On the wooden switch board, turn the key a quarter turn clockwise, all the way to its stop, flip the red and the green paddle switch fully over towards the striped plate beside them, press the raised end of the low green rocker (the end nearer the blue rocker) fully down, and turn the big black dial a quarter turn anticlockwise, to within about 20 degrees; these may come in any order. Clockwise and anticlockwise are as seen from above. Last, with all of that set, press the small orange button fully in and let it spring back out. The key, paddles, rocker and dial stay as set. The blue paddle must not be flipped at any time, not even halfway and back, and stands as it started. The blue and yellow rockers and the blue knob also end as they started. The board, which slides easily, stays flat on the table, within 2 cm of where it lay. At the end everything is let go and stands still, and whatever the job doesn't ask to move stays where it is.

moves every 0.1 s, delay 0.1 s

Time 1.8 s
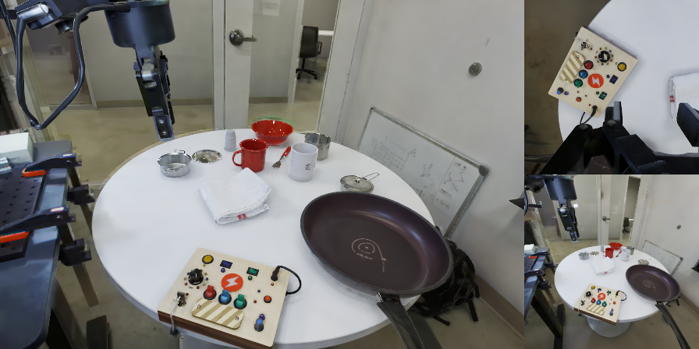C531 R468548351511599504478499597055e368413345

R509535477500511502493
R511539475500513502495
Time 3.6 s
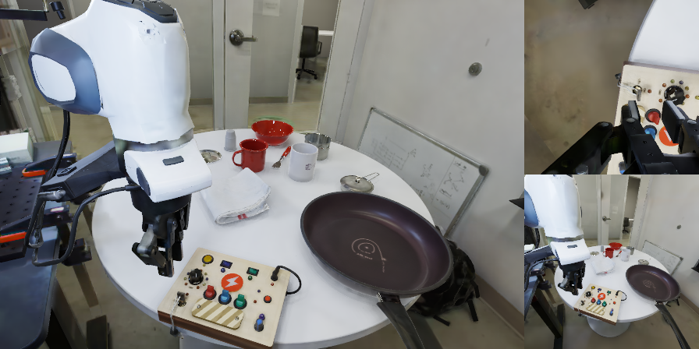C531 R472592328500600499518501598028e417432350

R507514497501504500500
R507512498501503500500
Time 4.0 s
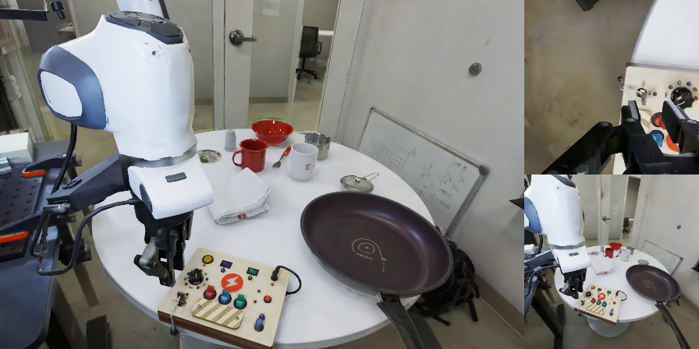C531 R472596328499600499521501598028e420434350

R506509500500503499500
R505509500501503499500
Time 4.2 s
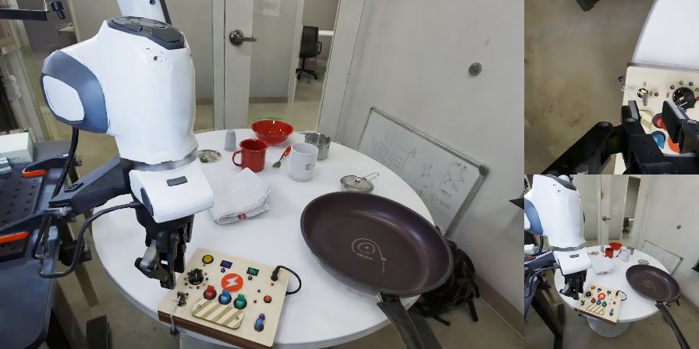C531 R472597327499600499521501598028e421435350

R505507500501503499500
R505505500501503499500
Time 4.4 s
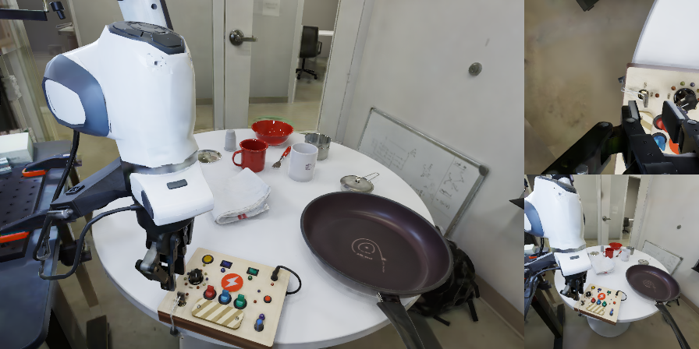C531 R472598327499600499522501598028e422436350

R505502500
R505501500
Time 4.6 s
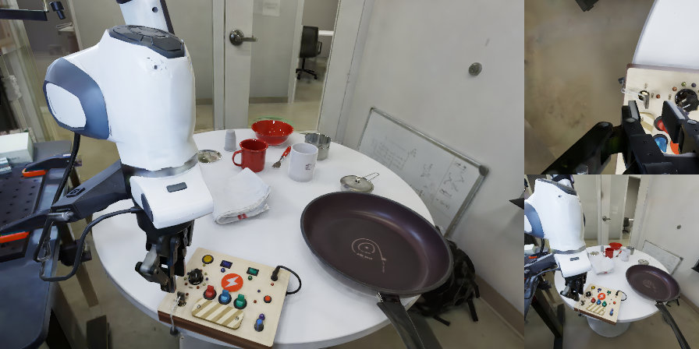C531 R472599327499600499522501597028e422437350

R505501501
R505501501
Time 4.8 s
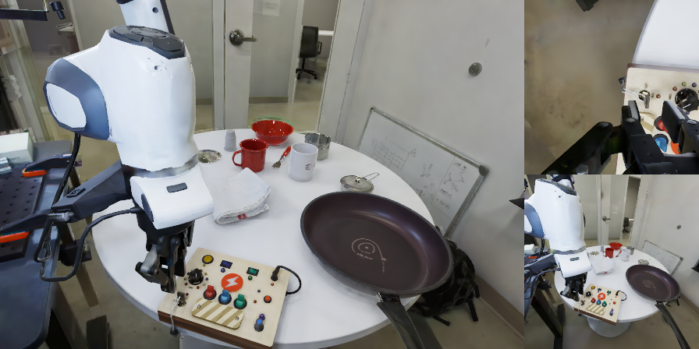C531 R472599327499600499522501597028e422437349

R504501500
R503501500
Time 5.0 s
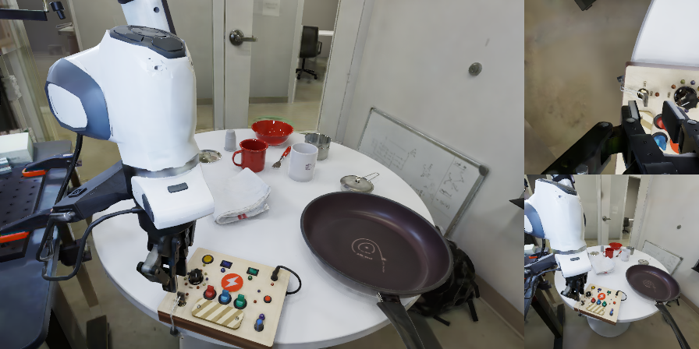C531 R473599327500600500523500597028e422437349

hold
hold
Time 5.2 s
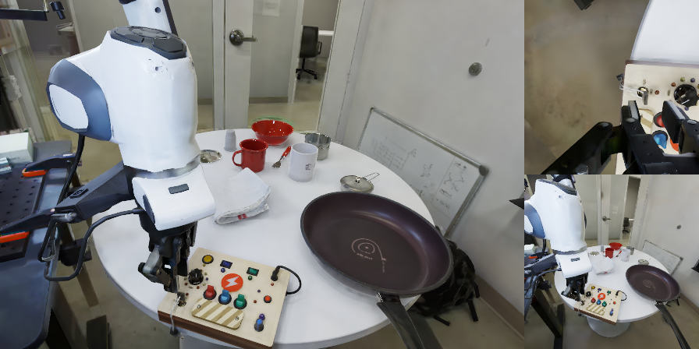C531 R474599327500600500524500597028e422437349

hold
hold
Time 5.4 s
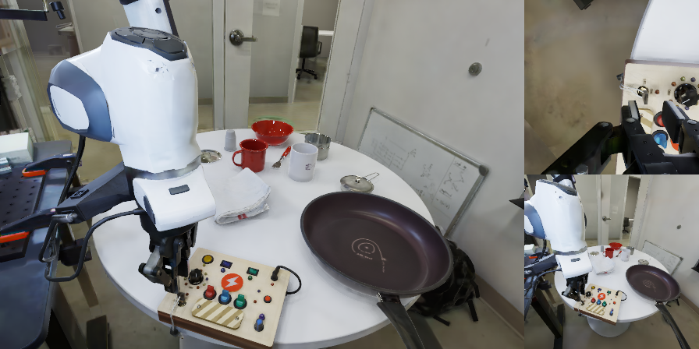C531 R474599327500600500524500597028e423437349

hold
R500508500
R500515501
R500520501
R501520500
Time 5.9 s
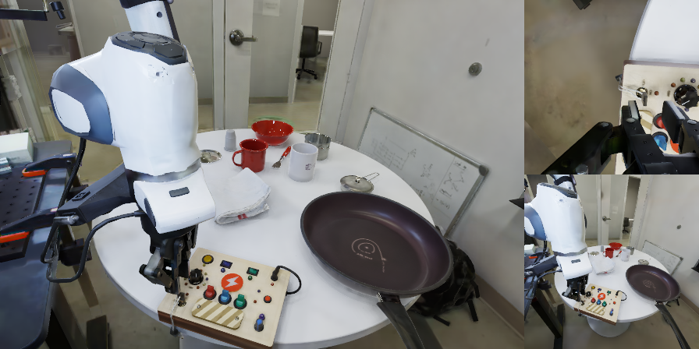C531 R474601328500600500525500597028e424438348

R501518499
R502515499
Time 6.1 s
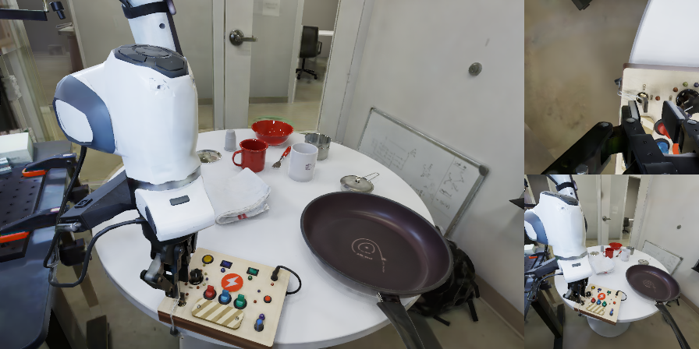C531 R473604328500600500525500597028e426440348

R502512499
R501511499
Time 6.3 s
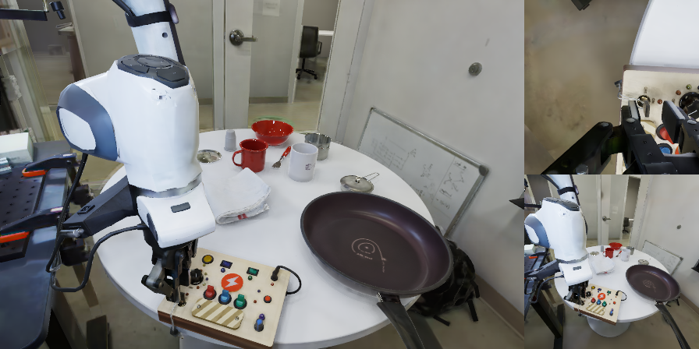C531 R474606328500600500525500597028e427442347

R501508499
R501507498
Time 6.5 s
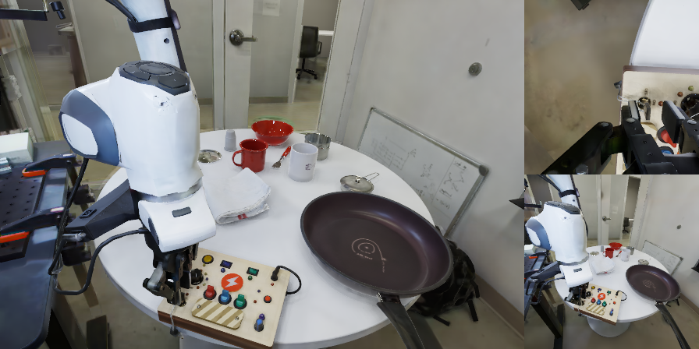C531 R474607328500600500525500597028e428443347

R501507498
R501505499
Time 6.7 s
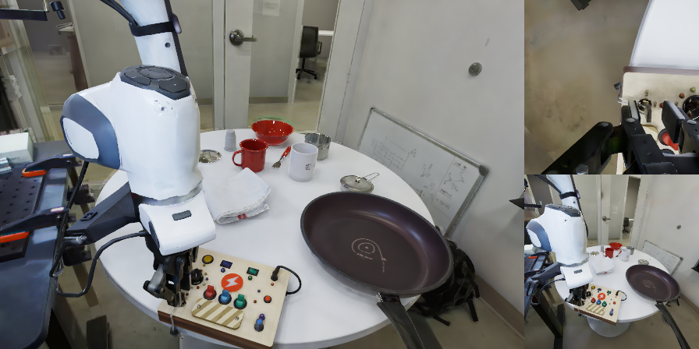C531 R474609328500600500526500597028e429444347

R500503499
R500502499
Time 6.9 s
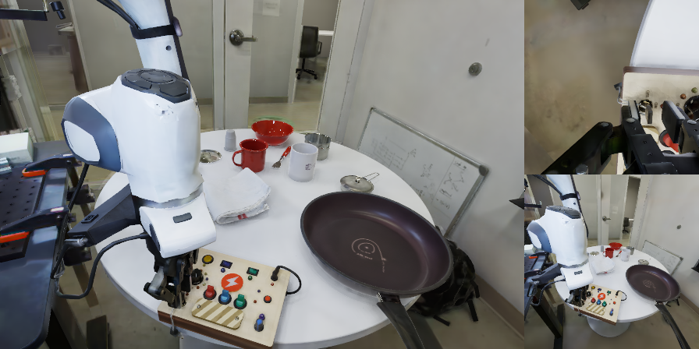C531 R474609328500600500526500597028e429445346

hold
hold
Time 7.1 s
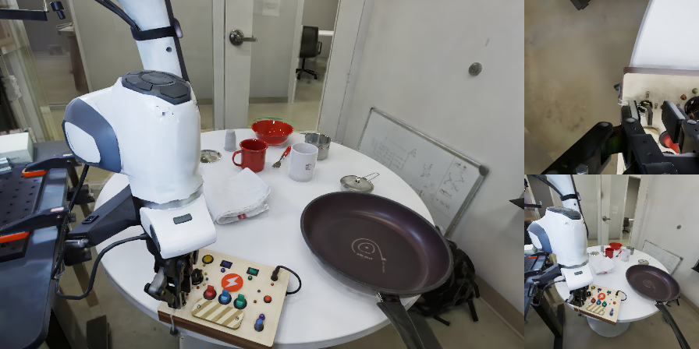C531 R474610328500600500526500597028e430445346

hold
R500500499500498501472
R501501499500498501472
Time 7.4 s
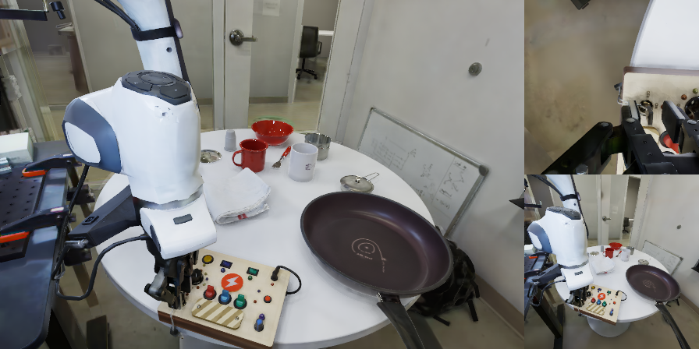C531 R474610328500600500525500597028e430445346

R500503499500499501475
R499503499500501501484
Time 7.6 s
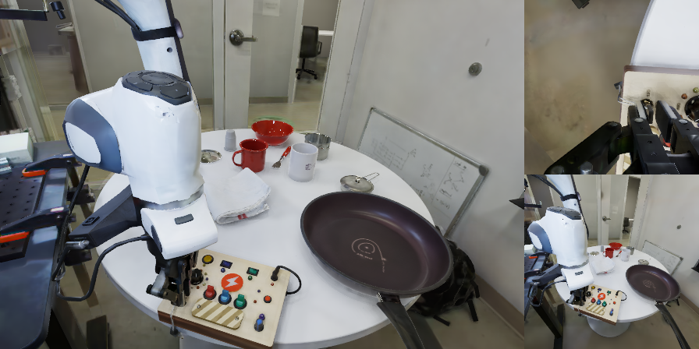C531 R474610328500600500524500597012e430446346

R499503499500508501493
R500502499500515501500
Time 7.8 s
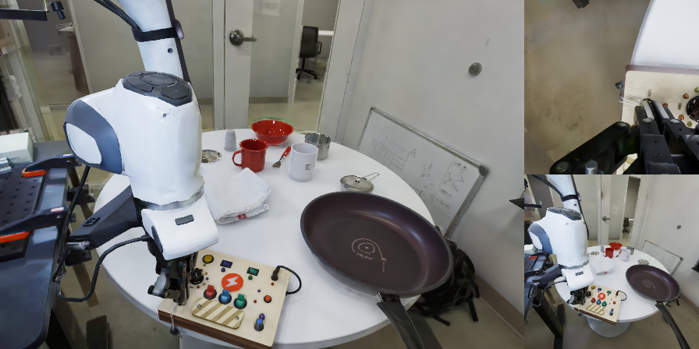C531 R474610328500600500525500597005e430446346

R500502499500526501500
R500504501500535501500
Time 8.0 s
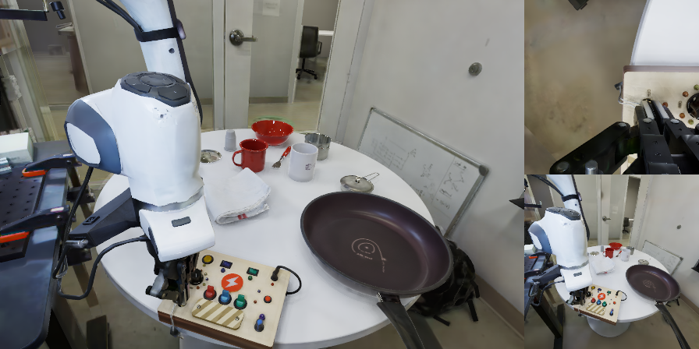C531 R474610327500600500532500595005e430446347

R500502501500543502496
R500503501500547502496
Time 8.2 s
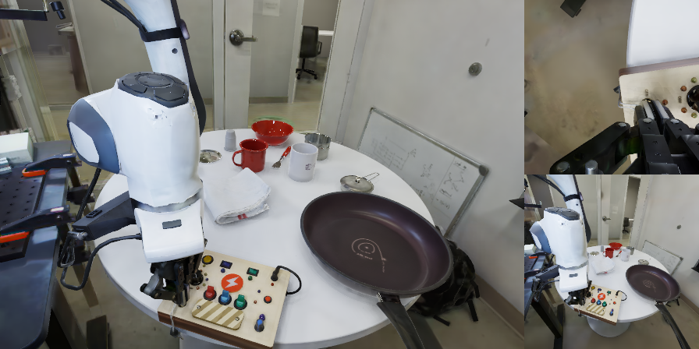C531 R474610327501600500544499590005e430446347

R500503502500549502496
R500504502500550502496
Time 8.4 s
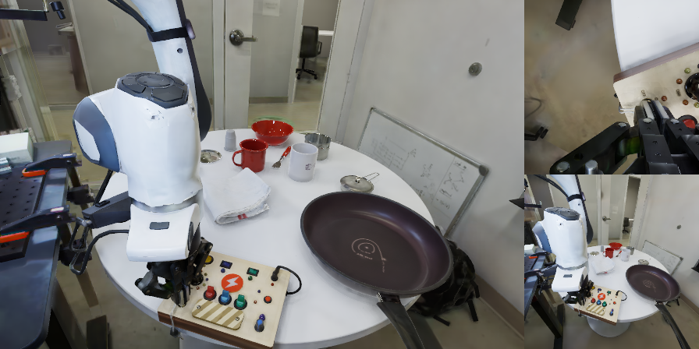C531 R474610327501600500568499573005e430446349

R500504502500551502496
R500504502500551502496
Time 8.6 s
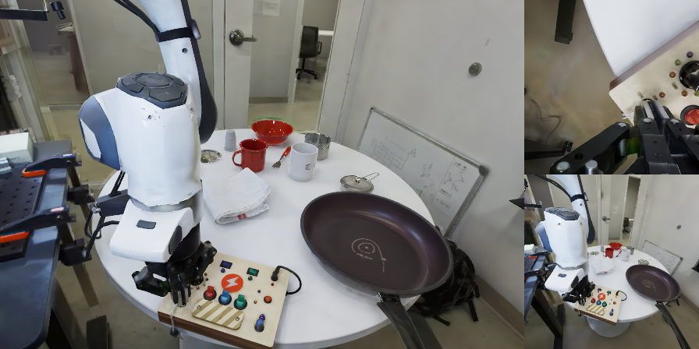C531 R474610327501600500581499559005e431446351

R500504502500550502496
R500504502500550502496
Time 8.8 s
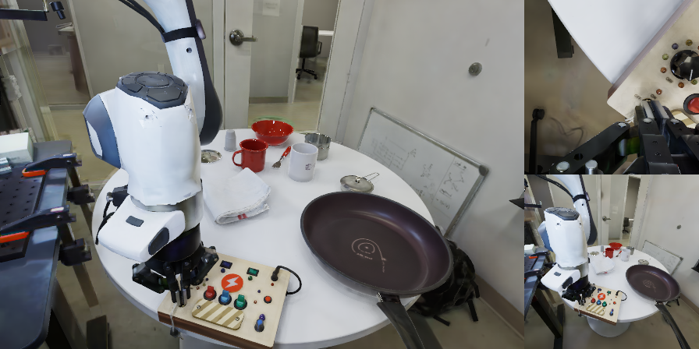C531 R474610327501600500593499536005e431447354

R501504502501543502496
R501505502501538502496
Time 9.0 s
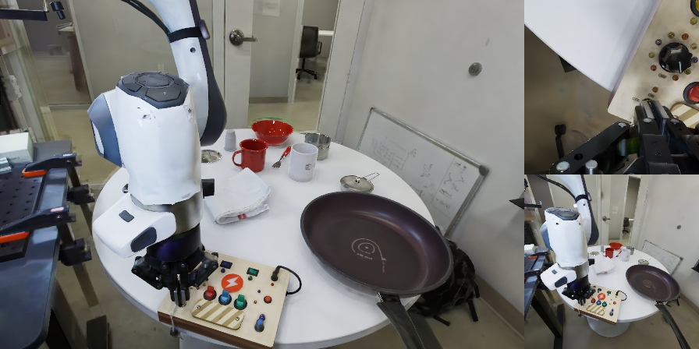C531 R474610327501600500600499506005e431447357

R501505502501528502496
R501503502501522502496
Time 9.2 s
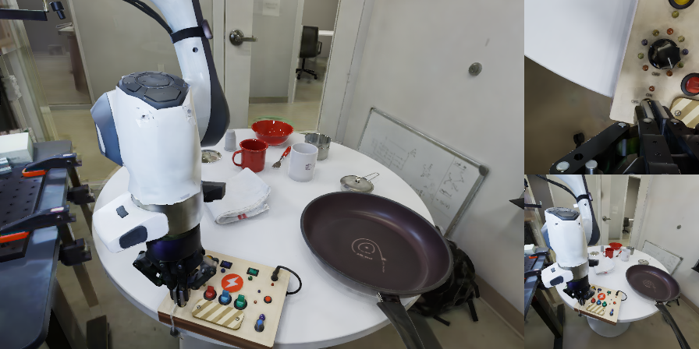C531 R474610327501600500599499488005e431448359

R501503502501514502496
R501503502500508502496
